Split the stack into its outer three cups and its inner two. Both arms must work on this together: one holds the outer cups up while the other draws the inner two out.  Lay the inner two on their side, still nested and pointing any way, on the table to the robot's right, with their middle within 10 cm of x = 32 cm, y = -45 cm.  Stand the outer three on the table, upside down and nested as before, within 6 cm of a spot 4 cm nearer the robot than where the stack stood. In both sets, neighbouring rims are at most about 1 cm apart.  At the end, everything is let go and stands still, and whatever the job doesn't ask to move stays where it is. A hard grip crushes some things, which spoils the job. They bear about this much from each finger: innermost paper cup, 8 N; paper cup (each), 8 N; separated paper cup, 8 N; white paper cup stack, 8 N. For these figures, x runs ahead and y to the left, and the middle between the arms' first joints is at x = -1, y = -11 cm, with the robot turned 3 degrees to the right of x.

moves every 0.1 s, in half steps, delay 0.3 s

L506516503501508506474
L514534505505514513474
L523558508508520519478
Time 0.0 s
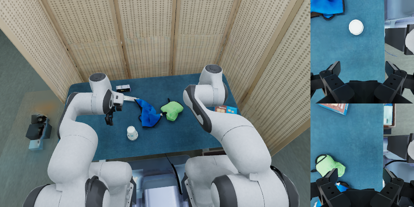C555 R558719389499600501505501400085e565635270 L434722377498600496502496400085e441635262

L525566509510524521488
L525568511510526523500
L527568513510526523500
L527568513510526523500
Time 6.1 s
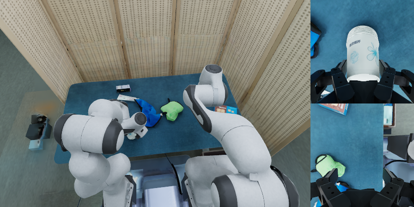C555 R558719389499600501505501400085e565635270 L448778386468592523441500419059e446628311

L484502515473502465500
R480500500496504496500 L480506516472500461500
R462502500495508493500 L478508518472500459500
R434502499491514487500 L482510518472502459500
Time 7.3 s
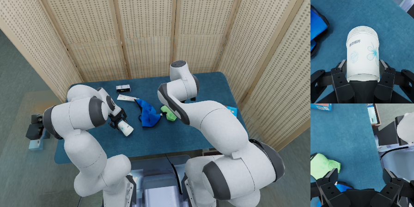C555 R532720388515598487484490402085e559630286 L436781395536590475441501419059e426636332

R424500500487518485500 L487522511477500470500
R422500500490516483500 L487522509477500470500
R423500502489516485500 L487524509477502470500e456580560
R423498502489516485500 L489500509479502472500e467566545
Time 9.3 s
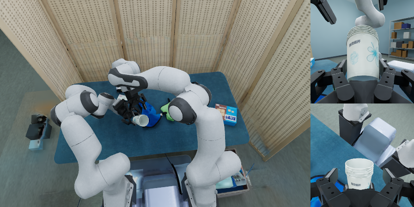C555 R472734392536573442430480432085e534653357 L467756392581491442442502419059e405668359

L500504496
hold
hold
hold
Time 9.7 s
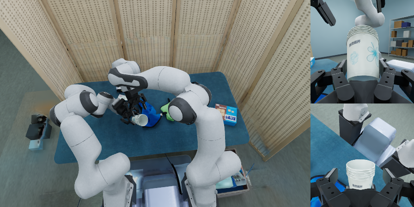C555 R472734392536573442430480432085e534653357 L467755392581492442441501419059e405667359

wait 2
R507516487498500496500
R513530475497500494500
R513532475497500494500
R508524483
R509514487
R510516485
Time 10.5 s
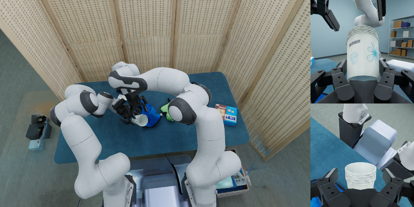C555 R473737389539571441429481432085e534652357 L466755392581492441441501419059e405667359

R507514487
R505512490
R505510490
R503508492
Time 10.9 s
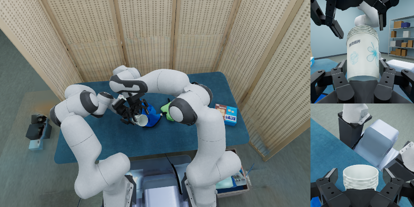C555 R475741386539570441429482432085e535651356 L466755392581492441441501419059e405667359

R503508492
R505508490
R505506492
R500502496
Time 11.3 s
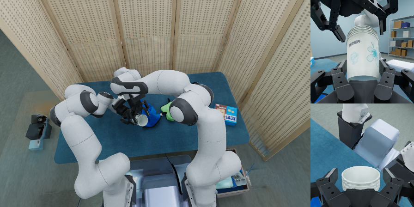C555 R476743385539570441429482432085e535650355 L466755392581492441441501419059e405667359

hold
hold
hold
R498500498500500502488
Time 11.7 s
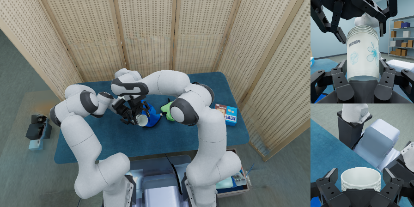C555 R477744384539571441429482432085e536650355 L466755392581492441441501419059e405667359

R500502500500500502488
R500500498500500500491
R500500498
hold
hold
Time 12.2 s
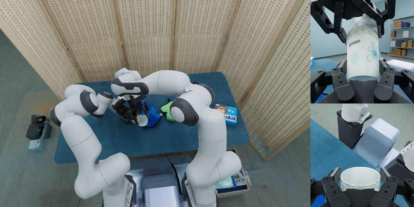C555 R477744384539571441429482432073e536649355 L467755392581492441441501419059e405667359

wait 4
R506496497
R509490495
R519478488
R526468480
R517478486
R504494496
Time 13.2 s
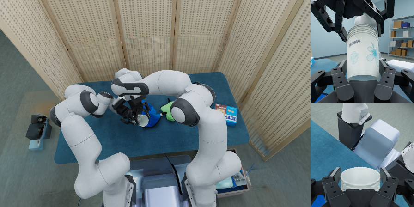C555 R478742383539570441429482432073e537648354 L466755392581492441441501419059e405667359

R494506503
R496504504
R498500504
hold
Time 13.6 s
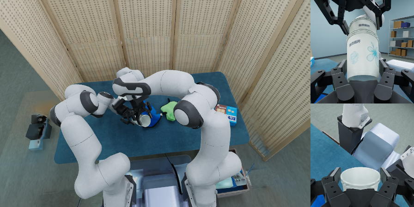C555 R481739380539571441429482432073e539644350 L466755392581492441441501419059e405667359

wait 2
R515482489
R530462477
R550442463
R556438459
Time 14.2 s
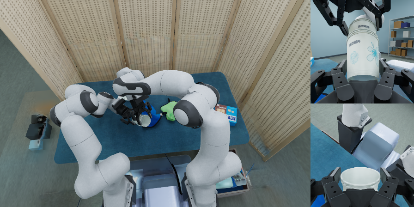C555 R481739380539571441429482432073e539644349 L466755392581492441441501419059e405667359

R573468471503500506500 L474518497509500511500
R584494484505500511500 L448538493516500522500
R591524499507502513500 L431542489521500528500
R584536506509502513500 L437540486520500526500
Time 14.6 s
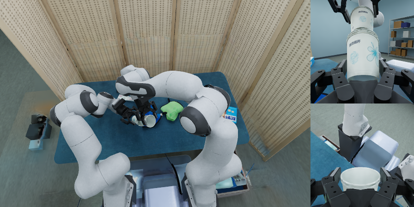C555 R491727374539571441430482431073e545636337 L466756392581494441441501419059e405667358

R581542512511500513500 L443552488520502526500
R586540508509500511500 L441558488520502524500
R585540510509500511500 L439568490520502526500
R585540510509498513500 L439568488520502526500
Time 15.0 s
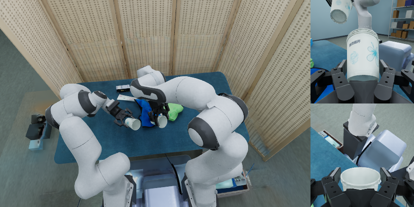C555 R509731375531577445431479431073e551630323 L453765391580518443441501419059e405661354

R585540512511498513500 L447566489522502526500
R585538510511500513500 L451562489522502526500
R585538510511500513500 L475540489520502526500
R585538510509500511500 L497520492520502526500
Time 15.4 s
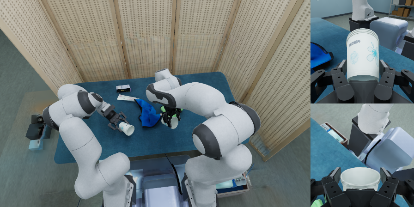C555 R527740377524583450433477430073e555628314 L440779389574541447441502419059e406657352

R585538512509498511500 L511500491521502530500
R583538512509498511500 L513492489523500532500
R585538512511500511500 L513486487523500530500
R585538510511500513500 L513486489523500530500
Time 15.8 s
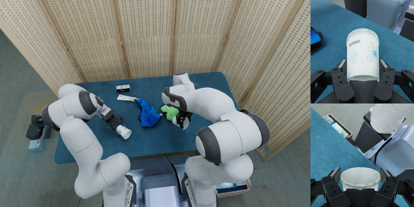C555 R545747380516589456435476428073e558627308 L435787388563562454440502420059e411651347

R585536510509500513500 L513486489523500530500
R585538510509500511500 L515484487523500530500
R581544514509498511500 L516486485523500530500
R577550514511498513500 L517486488523500530500
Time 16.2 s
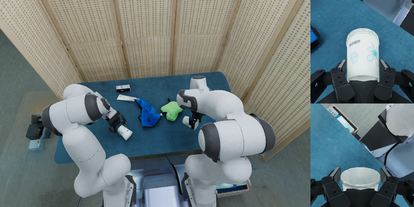C555 R562755382507593463437475427073e560627308 L437784386547582466439502421059e423639335

R567562511507500511500 L517488488523500530500
R556572508505500507500 L517490486523500530500
R526576505 L516492485523500532500
R510572503 L517494486523500532500
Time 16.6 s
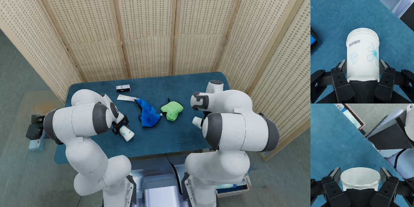C555 R579764385498595469439475425073e564628315 L440781384527595482439502421059e434631322

R500558502 L517494486523500530500
R502550502 L517496486523500530500
R502536502 L516498485523500532500
R502528500 L515500487523500532500
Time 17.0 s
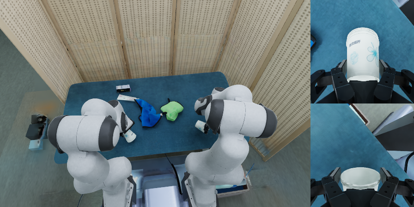C555 R585779386496596471440474424073e569630328 L444779381504600499439502421059e443628310

R502516500 L515500489523500532500
R502512500 L517500488523500532500
R502506502 L517504488525500535500
R500504500 L519506488525500533500
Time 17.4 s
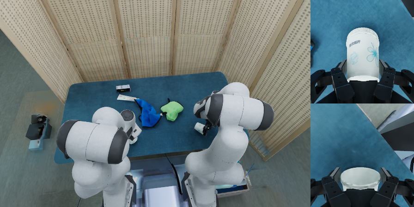C555 R585787386496596471440475424073e570633335 L448779378482597515438501421059e454629303

L519508490525500531500
L519508490523500530500
L511504495514500519500
L508500501505500507500
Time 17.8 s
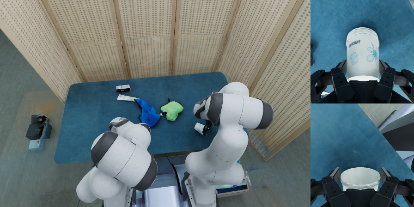C555 R585788386496596471440475424073e571633336 L450780376463588529438500421059e476636292

hold
hold
L506500501
L504500500
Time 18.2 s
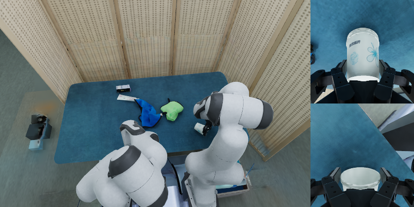C555 R585788386497596471440475424073e570633336 L452781374451578538438500421059e487645281

hold
hold
hold
R500502500500500500512 L500500500500500500526
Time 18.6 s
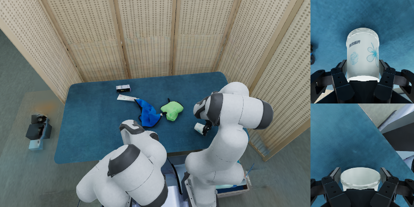C555 R585788386497596471440475424073e570633336 L453781374451578538438500421059e486644282

R500502500500500500512 L500500500500500500526
R500500500500500500509 L500500500500500500522
R502496502 L500500500500500500513
R502496502
hold
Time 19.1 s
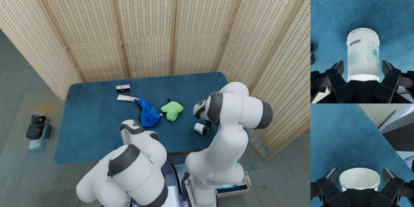C555 R585788386497596471440475424085e571633336 L453781374451578538438500422077e486644282

hold
hold
hold
hold
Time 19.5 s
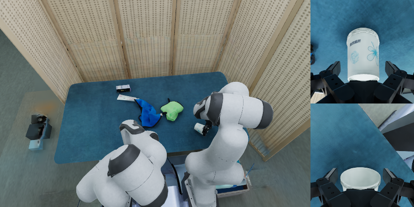C555 R585788386497596471440475424085e570633336 L453781374451578538438500422085e486644282

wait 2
R500488504 L500488500
R501476508 L500478500
R500442516 L500448498
R502420522 L500428496
R499412526 L498416496e333434465
R498422524 L499414494e329452459
R497464512 L498438496e379474466
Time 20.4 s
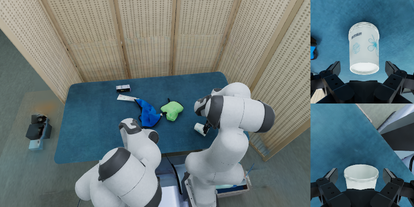C555 R586780388497596471440475424085e569631331 L453774375451578539438500422085e478640278

R496492504 L499466494e426486481
R496510498 L498490496
R498506502
hold
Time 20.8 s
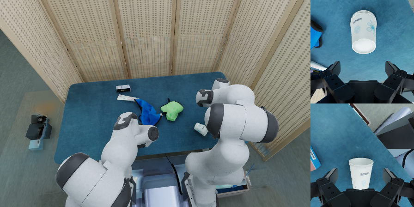C555 R586766392497596471440475424085e567629322 L453762375451578538438500421085e457633273

hold
hold
hold
hold
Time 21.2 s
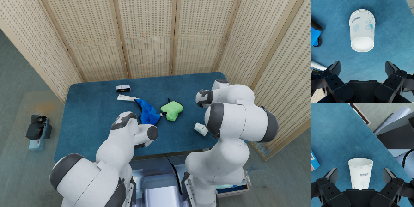C555 R586767392497596471440475424085e567629322 L452762374451578538438500421085e453632273

hold
hold
hold
hold
